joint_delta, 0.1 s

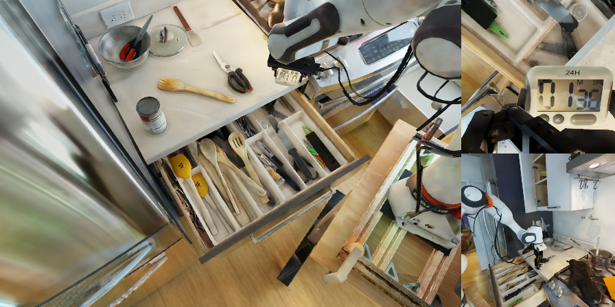R joints 28 25 -39 -126 24 143 41, 530 -119 71, -4 -3 -100, 94 35 -5, 85. Camera 247 537 880, 28 -34 -90, -77 -63 0

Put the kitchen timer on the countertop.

R422574553613534469409460
